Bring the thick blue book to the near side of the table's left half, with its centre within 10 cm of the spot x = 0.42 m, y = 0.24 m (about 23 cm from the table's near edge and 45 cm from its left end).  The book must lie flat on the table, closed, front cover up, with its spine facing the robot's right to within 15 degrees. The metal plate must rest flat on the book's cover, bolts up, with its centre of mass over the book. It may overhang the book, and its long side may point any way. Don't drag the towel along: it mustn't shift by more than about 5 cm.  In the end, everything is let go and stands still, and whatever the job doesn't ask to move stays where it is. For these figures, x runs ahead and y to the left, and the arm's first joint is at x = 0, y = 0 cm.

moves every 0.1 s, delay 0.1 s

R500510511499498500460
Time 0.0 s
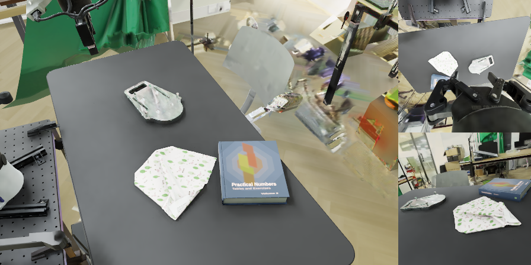C547 R425626449510599509471494596088e311558386

R501520523499496501460
R501529533498494501460
R502527530499495501460
R503528532499496501470
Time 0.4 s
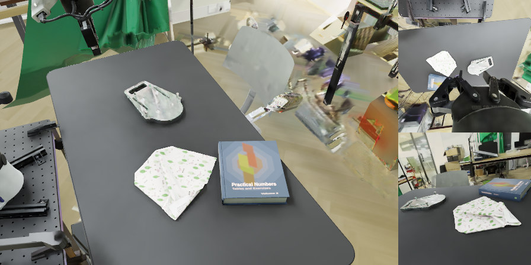C547 R425630454509599507467496594059e314557387

R503528534500496501480
R502530538500495500490
R501525532500497500500
R501526533500497501500
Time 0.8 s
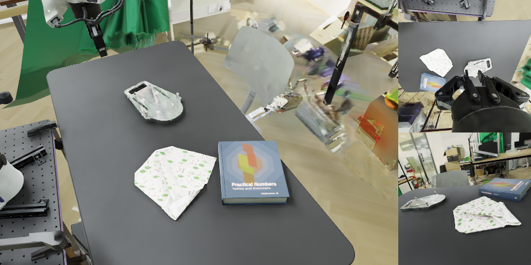C547 R425639463508599506462497592034e321555391

R502527534500496501500
R502530538499495501500
R502524533500497501500
R503524534499497501500
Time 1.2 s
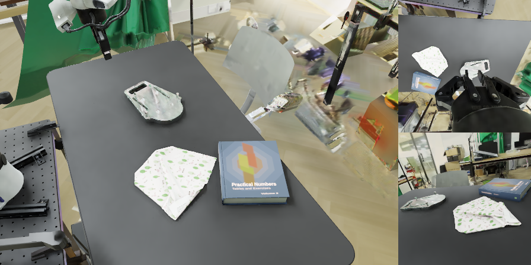C547 R425648472507600505456498590034e328553395

R505525536499496501500
R506527539499495501500
R506523533499496500500
R507525533498496500500
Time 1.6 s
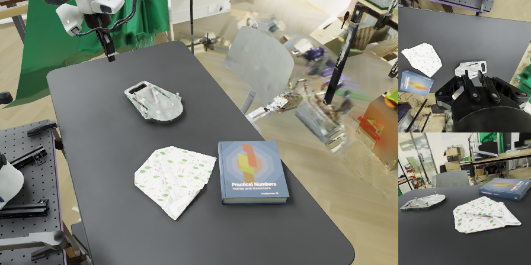C547 R425655480505600505452498588034e335553400

R508526534498496500500
R507529537498495500500
R507524532498497500500
R507526532498496500500
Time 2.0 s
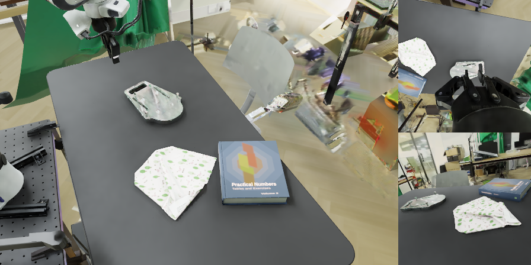C547 R425664490504600504447499585034e345554407

R507528534498496500500
R507531537499495500500
R506526531499497500500
R506528532499497500500
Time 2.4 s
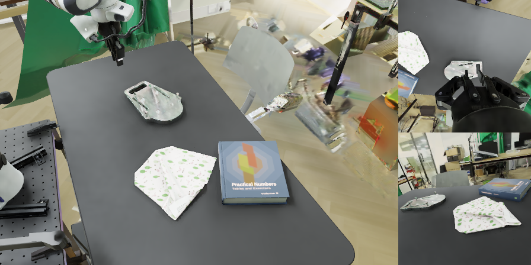C547 R425671497503600503443499582034e353555412

R507530532499496500500
R507533536499496500500
R506528530499497500500
R506531531499497500500
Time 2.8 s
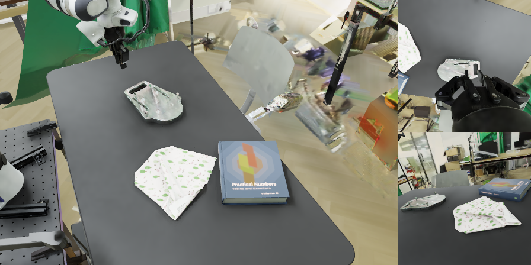C547 R425680505502600502439500580034e361559418

R507533531499496500500
R507536534499496500500
R506530528499497500500
R506533528499497500500
